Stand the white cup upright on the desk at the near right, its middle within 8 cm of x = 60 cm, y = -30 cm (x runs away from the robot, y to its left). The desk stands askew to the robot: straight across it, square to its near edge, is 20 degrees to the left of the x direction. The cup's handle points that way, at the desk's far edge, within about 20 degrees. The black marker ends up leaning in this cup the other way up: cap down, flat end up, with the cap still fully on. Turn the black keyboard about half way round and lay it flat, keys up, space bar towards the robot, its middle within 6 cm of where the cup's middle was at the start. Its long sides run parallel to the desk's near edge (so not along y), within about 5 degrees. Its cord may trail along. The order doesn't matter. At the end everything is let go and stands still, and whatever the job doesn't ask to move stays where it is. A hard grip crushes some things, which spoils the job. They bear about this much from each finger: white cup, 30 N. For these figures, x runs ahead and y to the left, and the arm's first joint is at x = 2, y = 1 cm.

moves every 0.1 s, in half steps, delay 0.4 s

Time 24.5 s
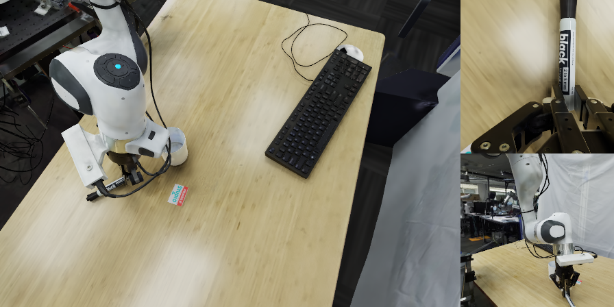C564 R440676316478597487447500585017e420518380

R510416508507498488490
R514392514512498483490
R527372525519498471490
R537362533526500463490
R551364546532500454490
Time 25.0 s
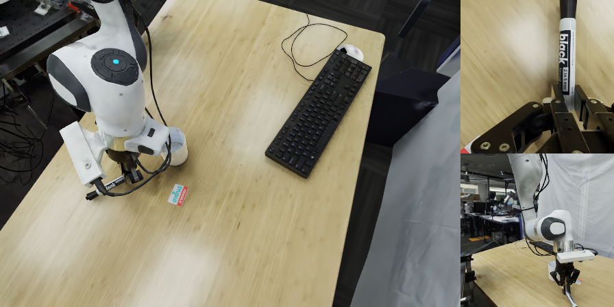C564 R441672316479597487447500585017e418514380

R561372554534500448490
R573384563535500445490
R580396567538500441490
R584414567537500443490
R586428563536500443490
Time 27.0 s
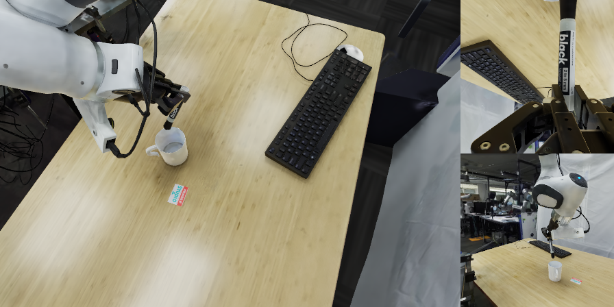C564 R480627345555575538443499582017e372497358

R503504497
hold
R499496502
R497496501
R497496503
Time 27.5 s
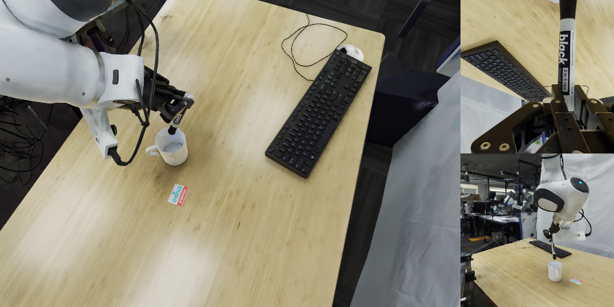C564 R482629342558573537447500585017e372500356

R497498503
R497498503
R495498502
R495498502
R495498502
R493504502
R492512499
R486530497
R483550494
R479574493
R480592491
R484596490
R490592486
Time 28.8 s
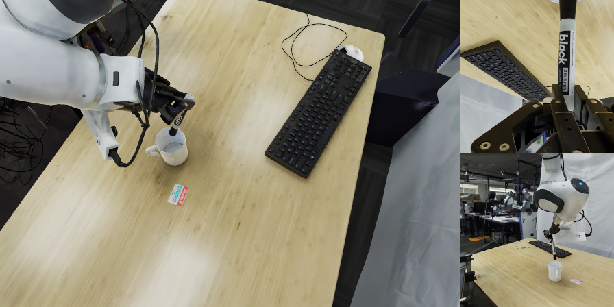C564 R482630342558573536447500585017e372501356

R497578486
R501564485
R504548489
R508538490
R507530492
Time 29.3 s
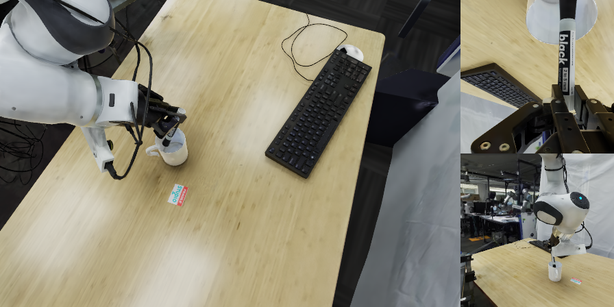C564 R476642341558573536447500585017e371508352

R506524494
R506522496
R505522498
R505522498
R503522497
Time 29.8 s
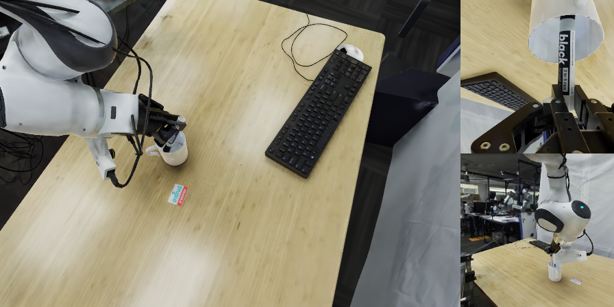C564 R476647339559572536448500585017e371513350

R503520497
R503514497
R503506499
hold
hold
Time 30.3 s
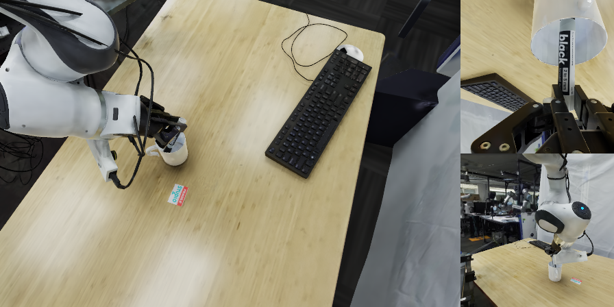C564 R476649339558573536446500584017e372514350

R500496500
R499496502
R499496502
R499496502
R499496502
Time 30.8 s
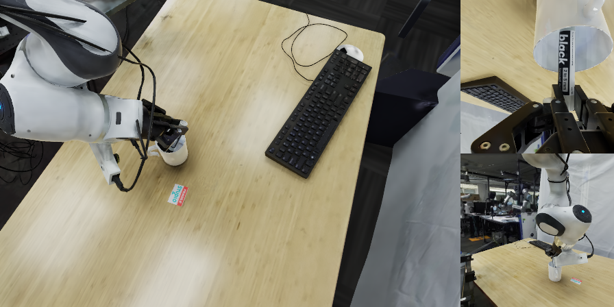C564 R477650339558573537446501584017e372516349

R499496502
R497496501
R497496501
R497496501500498500527
R497496501500498500527
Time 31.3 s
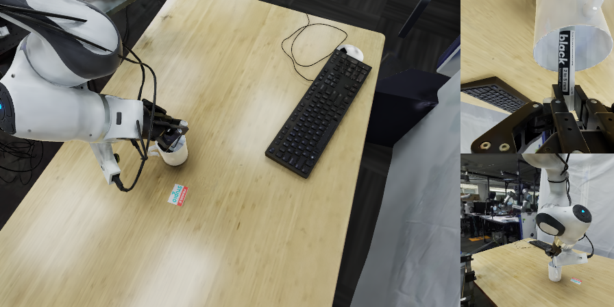C564 R477650339558573537447500585017e372516349

R497496501500500500527
R497496501500500500517
R497496501500500500508
R497496501
R499498504
R499498504
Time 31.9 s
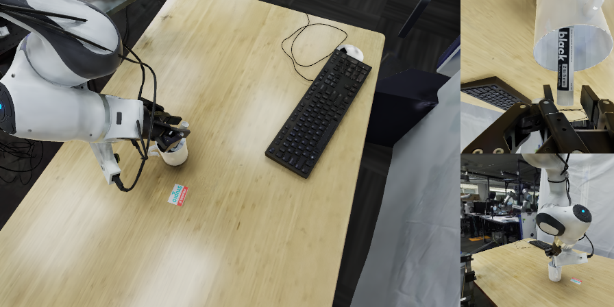C564 R477650339558573537447500585040e372516349

R498498506
R498498506
R499498504
hold
R494492498
R489486494
R476472485499502502500
R463458478499502504500
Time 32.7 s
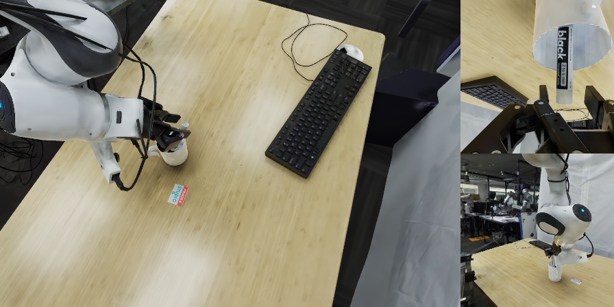C564 R477650339558573537446500584044e372515350

R440456472495506515500
R420458467491510524500
R400478466482518543500
R386496463473524556500
R389520466469526563500
R405530470467524562500
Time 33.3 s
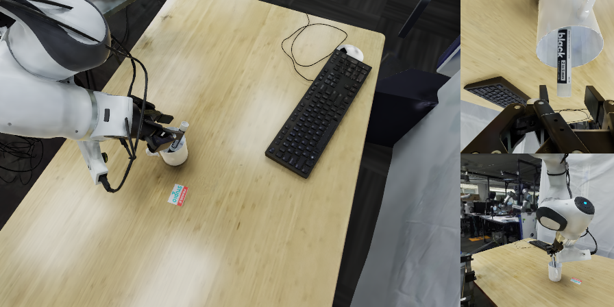C564 R472645335556576534449500586044e372509352

R437546479472518549500
R461564486478514537500
R486586493486508522500
R499606496491502512500
R514610497494500504500
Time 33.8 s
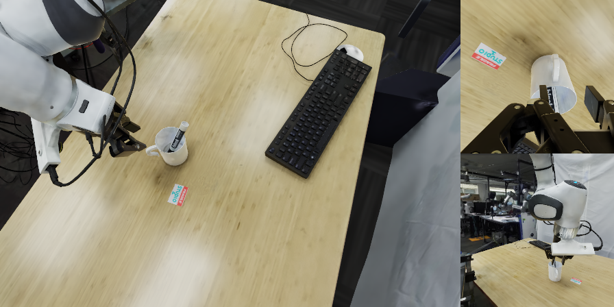C564 R452647328531594516463496593044e382496363

R526610492
R535594491
R541578493
R543560494
R540550495
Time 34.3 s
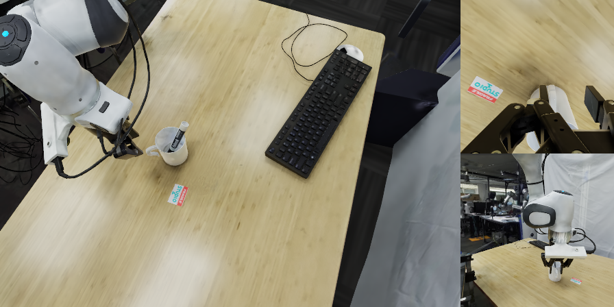C564 R449658330520598508468498595044e395499367

R532542494
R524538494
R516536491
R510534491
R508532490
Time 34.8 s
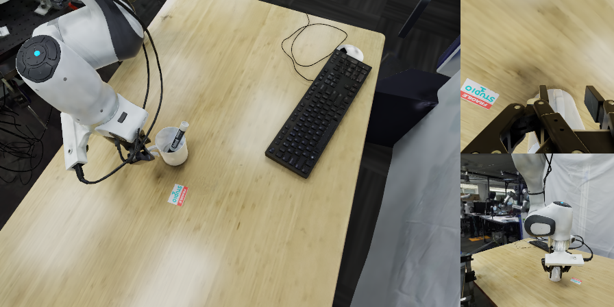C564 R454666331520598508469498595044e399507365

R507532492
R509532493
R508530495
R506522496
R503512497
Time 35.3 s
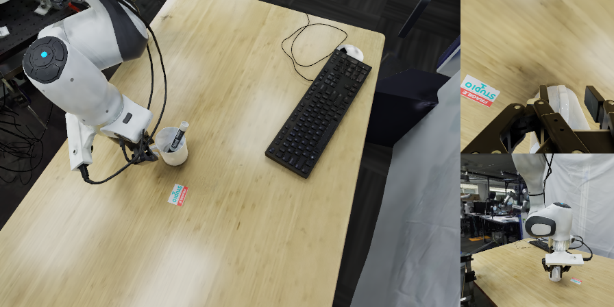C564 R456666331520598508469499595044e400508365

hold
R501496498
R498492499
R497494501
R497494503
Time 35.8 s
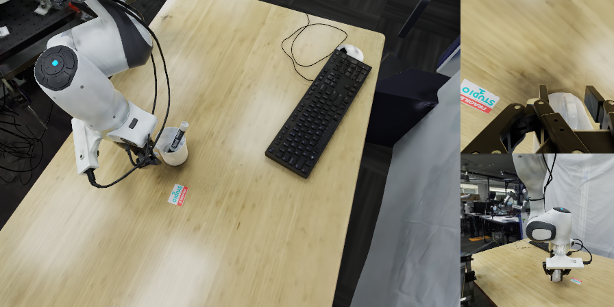C564 R457671330520598507468500595044e402512364

R497494503
R497494503
R497494503
R497494503
R497494503
R497494503502500501468
R497494503502500501468
R496496505502500501472
R495496507502500501482
R495498507502500501492
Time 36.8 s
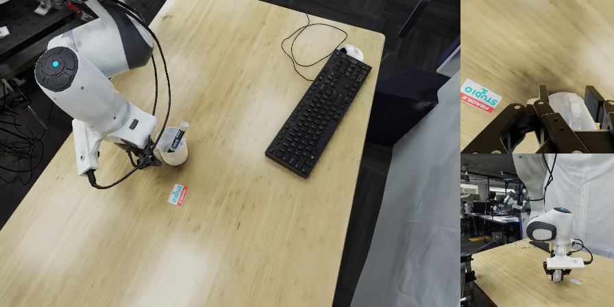C564 R457671329520598506468500595042e402512364

R497498503
hold
hold
hold
hold
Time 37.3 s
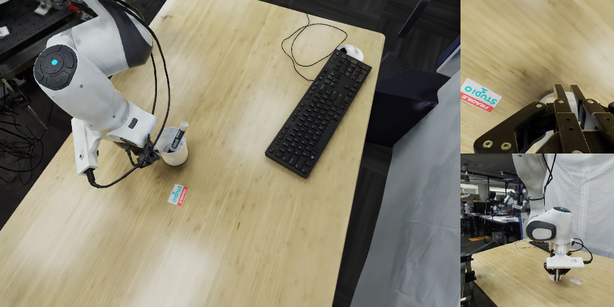C564 R457670330520598507468500595012e402512364

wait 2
R499502502500502500500
R501502504500506500500
R499502508500516500500
R498500510500524500500
R501500515498538499500
R502498518496546499500
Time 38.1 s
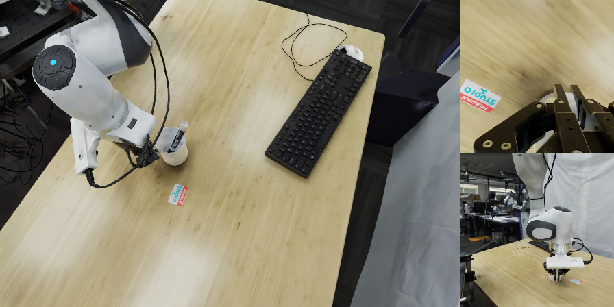C564 R457670330520598507469499595012e401511364

R506498525496556501500
R506498530496564501500
R509496533496574501500
R511496534496580501500
R515496535496586501500
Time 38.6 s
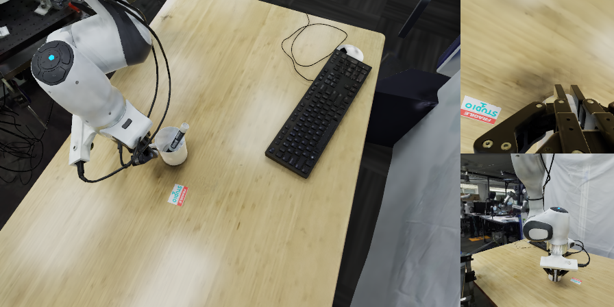C564 R455671332520598505488498599012e402511365

R517496536495592502500
R520498533495596502500
R522498527492600504500
R524498511492606504500
R525498496491608501500
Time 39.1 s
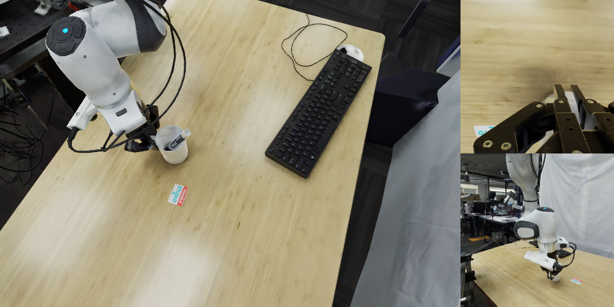C564 R457671338520598496536497593012e409511372

R523500478492610499500
R517504464494608500500
R512510462493578502500
R501518443491582501500
R494524428493590502500
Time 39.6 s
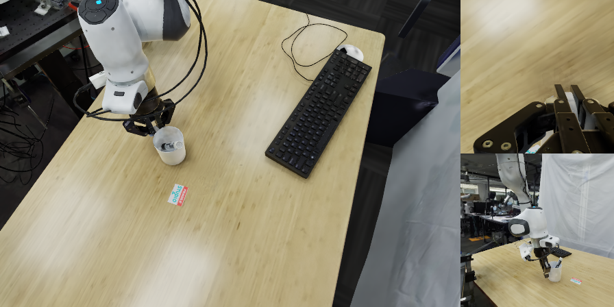C564 R458670343511598486583499556012e423511390

R483524405492602504500
R481524389492606504500
R475524376492604505500
R472526371492602504500
R465526362492600504500
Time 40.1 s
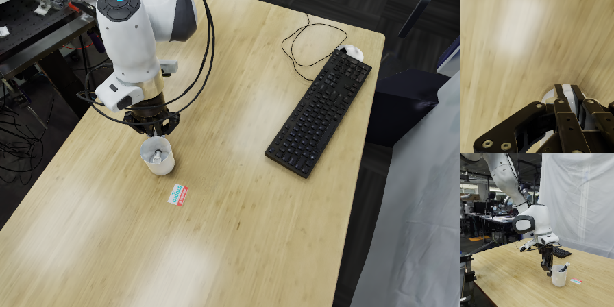C564 R458667337499599483599500489012e432516412

R462530359495598502500
R455532354497592503500
R451532353497588503500
R451532355497582501500
R452534362497576501500
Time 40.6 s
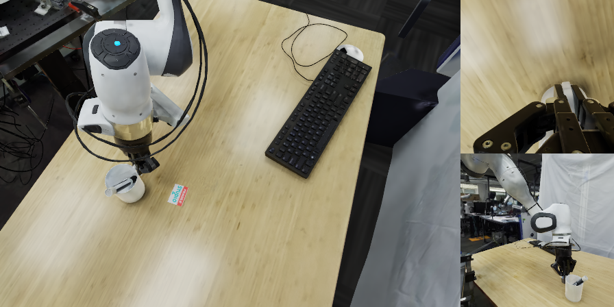C564 R448666316485598488567501426012e434527409

R455536371497568501500
R458536381499560502500
R464538393499552502500
R469538404500544500500
R478538420500534500500
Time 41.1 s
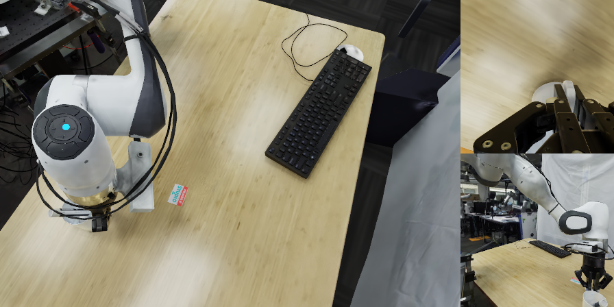C564 R433666290479598498512501401012e429537389

R486538433500524500500
R500538453499512502500e443552445
R511538470499504502500e455542460
R526538488
R535536498501494496500
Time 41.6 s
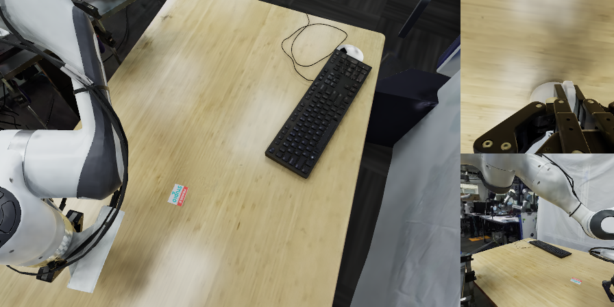C564 R420666271480598506474500403012e417545372

R535534502501492496500
R535534504501492496500
R532534505501492496500
R532534505501492496500
R526528503501494498500
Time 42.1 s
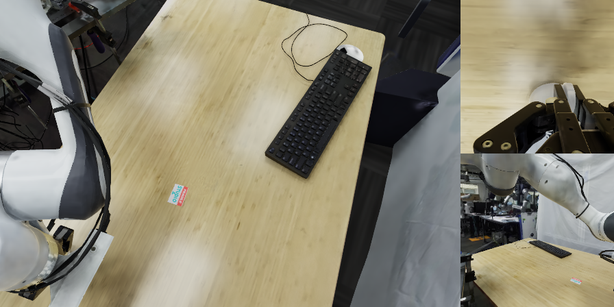C564 R416666265479597506467499406012e411547366

R520518499
R515508495
R508500495
R504496495
R499494497
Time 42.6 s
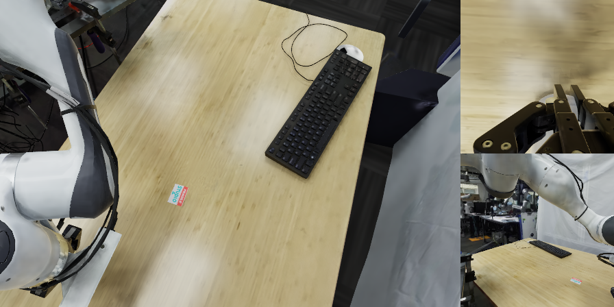C564 R419670266479598507469500405012e410550365

R497496501
R499498504
R501498504
R501498504
R501498504
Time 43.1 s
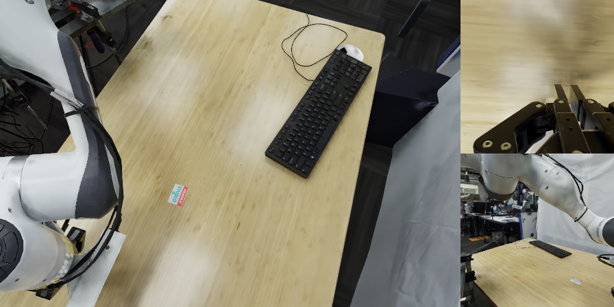C564 R420671265480598506470500404012e410551365

R501498504
R501498504
R499498504
R499498504
R499498504500500500538
R499498504500500500538
R499498504500500500534
R499498504500500500525
R499496502500500500515
R500496500500500500505
R500496500
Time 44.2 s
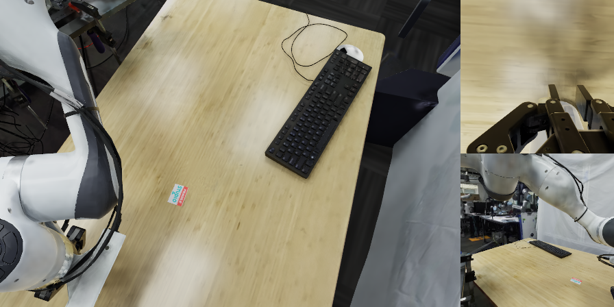C564 R420671265480598506470500405030e410551365

hold
hold
hold
hold
hold
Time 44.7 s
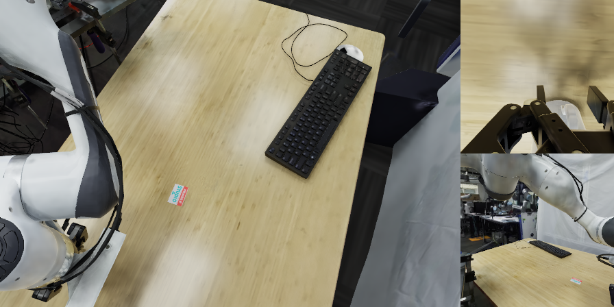C564 R420671266480598506470500405050e410551365

hold
R501492498
R501484496
R503460497
R505440498
R515414505501496498500
R524396517501492496500
R539392544502484490500e539382544
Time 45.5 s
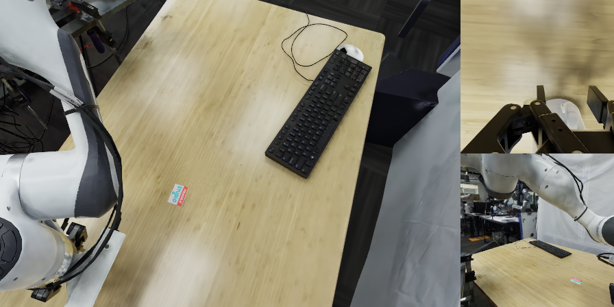C564 R421670266480598506470500405050e411549366

R552394568503478486500e542366560
R573408597502466477500
R591422620499456472500
R603440639498446471500
R609452650497438473500
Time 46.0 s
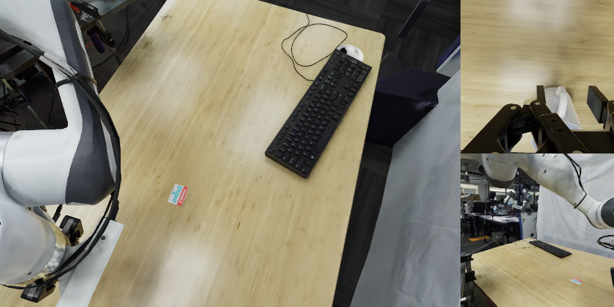C564 R426655266482598503474498404050e415538370

R611464653494430476500
R610472648492424480500
R610480644490418481500
R610484636488416485500e491430561
R611484629488414485500e489442549
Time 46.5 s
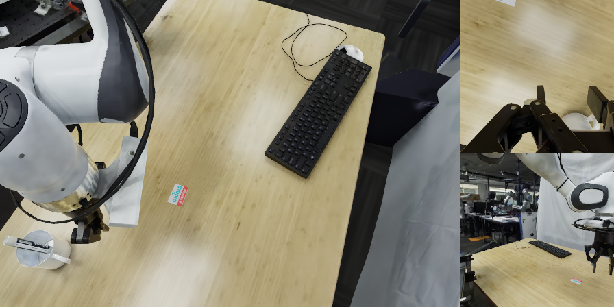C564 R446644288495600499506499400050e422517385

R609484622488414487500
R609482616485412488500
R611484610484412490500
R612488608482414491500
R613494605482416491500
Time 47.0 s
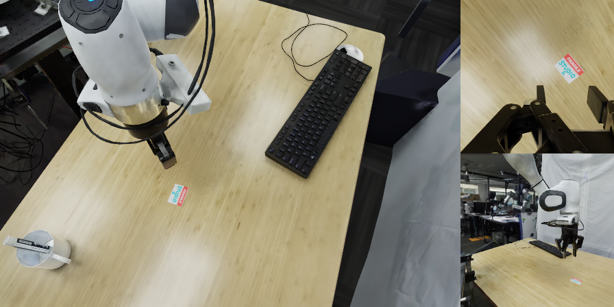C564 R471644319506600494557492418050e425504401

R611502600477418492500
R612510596473422492500
R614518590469426491500
R616528586467428492500e533554539
R619542581463430491500
